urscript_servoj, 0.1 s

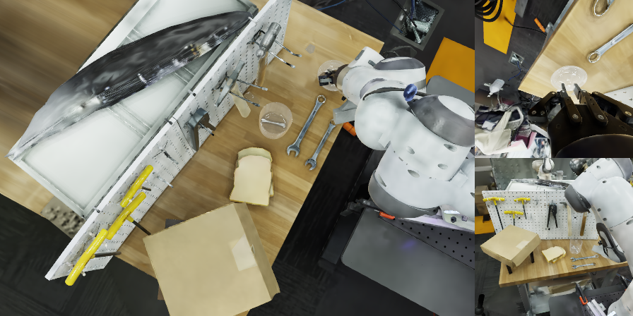R joints 39 51 -52 -150 -35 208 88, 437 -155 48, 28 -34 -90, 77 64 0, 26. Camera 461 383 1410, 7 -14 -99, -88 -48 0
servoj([0.6838, 0.8963, -0.9101, -2.6179, -0.6082, 3.6358, 1.5370])
rq_move(180)

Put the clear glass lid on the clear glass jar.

servoj([0.7770, 0.5857, -1.0479, -2.6977, -0.7625, 3.4262, 1.5094])
rq_move(255)
